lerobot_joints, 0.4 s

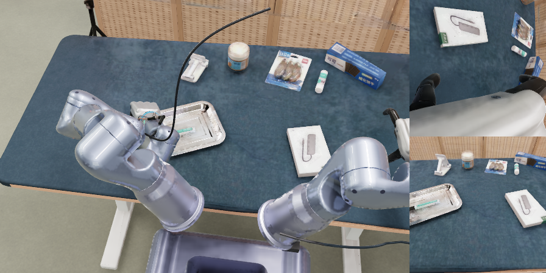R joints 3 -69 3 -90 -96 93 -8, 328 -357 210, 53 38 -76, 81 4 59, 105, tips 15 71 136, 9 159 140, -6 84 88, -24 75 84, -40 78 72. L joints -42 -98 -24 -105 7 97 66, 371 284 47, 0 0 -100, 89 45 0, 44, tips -17 89 122, -6 126 144, 6 79 94, 21 77 75, 36 81 62. Camera -469 -31 1137, 61 11 -78, 17 -99 0
{"right_j1.pos": 3.2, "right_j2.pos": -69.3, "right_j3.pos": 2.7, "right_j4.pos": -90.2, "right_j5.pos": -95.9, "right_j6.pos": 93.0, "right_j7.pos": -8.4, "right_grip.pos": 100, "right_thumb_x.pos": 14.8, "right_thumb_y.pos": 70.6, "right_thumb_z.pos": 136.0, "right_index_x.pos": 9.4, "right_index_y.pos": 159.3, "right_index_z.pos": 139.7, "right_middle_x.pos": -5.5, "right_middle_y.pos": 83.7, "right_middle_z.pos": 88.4, "right_ring_x.pos": -24.3, "right_ring_y.pos": 74.9, "right_ring_z.pos": 83.6, "right_little_x.pos": -40.0, "right_little_y.pos": 77.6, "right_little_z.pos": 71.8, "left_j1.pos": -42.4, "left_j2.pos": -98.4, "left_j3.pos": -24.3, "left_j4.pos": -105.0, "left_j5.pos": 6.7, "left_j6.pos": 97.3, "left_j7.pos": 65.5, "left_grip.pos": 42, "left_thumb_x.pos": -16.6, "left_thumb_y.pos": 89.4, "left_thumb_z.pos": 121.9, "left_index_x.pos": -6.1, "left_index_y.pos": 126.1, "left_index_z.pos": 143.6, "left_middle_x.pos": 5.7, "left_middle_y.pos": 78.9, "left_middle_z.pos": 93.8, "left_ring_x.pos": 21.2, "left_ring_y.pos": 76.7, "left_ring_z.pos": 75.4, "left_little_x.pos": 35.6, "left_little_y.pos": 81.2, "left_little_z.pos": 61.8}

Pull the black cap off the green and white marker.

{"right_j1.pos": 3.2, "right_j2.pos": -69.3, "right_j3.pos": 2.7, "right_j4.pos": -90.2, "right_j5.pos": -95.9, "right_j6.pos": 93.0, "right_j7.pos": -8.4, "right_grip.pos": 100, "right_thumb_x.pos": 14.8, "right_thumb_y.pos": 70.6, "right_thumb_z.pos": 136.0, "right_index_x.pos": 9.4, "right_index_y.pos": 159.3, "right_index_z.pos": 139.7, "right_middle_x.pos": -5.5, "right_middle_y.pos": 83.7, "right_middle_z.pos": 88.4, "right_ring_x.pos": -24.3, "right_ring_y.pos": 74.9, "right_ring_z.pos": 83.6, "right_little_x.pos": -40.0, "right_little_y.pos": 77.6, "right_little_z.pos": 71.8, "left_j1.pos": -43.7, "left_j2.pos": -102.8, "left_j3.pos": -23.8, "left_j4.pos": -98.1, "left_j5.pos": 7.2, "left_j6.pos": 95.2, "left_j7.pos": 64.6, "left_grip.pos": 34, "left_thumb_x.pos": -16.7, "left_thumb_y.pos": 91.1, "left_thumb_z.pos": 119.4, "left_index_x.pos": -5.8, "left_index_y.pos": 122.9, "left_index_z.pos": 143.0, "left_middle_x.pos": 5.7, "left_middle_y.pos": 78.9, "left_middle_z.pos": 93.8, "left_ring_x.pos": 21.2, "left_ring_y.pos": 76.7, "left_ring_z.pos": 75.4, "left_little_x.pos": 35.6, "left_little_y.pos": 81.2, "left_little_z.pos": 61.8}
